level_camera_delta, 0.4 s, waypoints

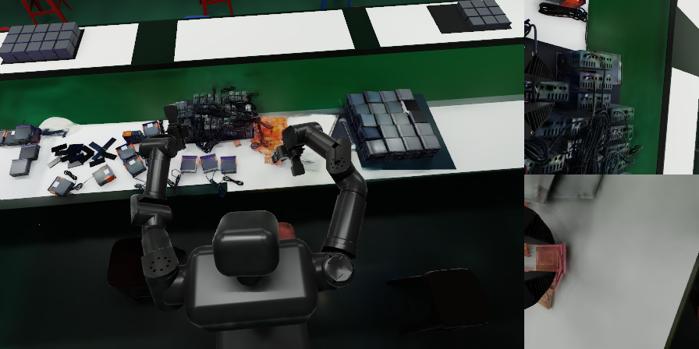R 50 1217 740, -26 93 24, -92 -16 -35, 28. L -390 1118 878, -7 62 78, 99 -5 13, 23. Camera 1232, -2 88 48, 100 2 0

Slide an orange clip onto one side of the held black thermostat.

R500500500500500500472 L500497491500499501508
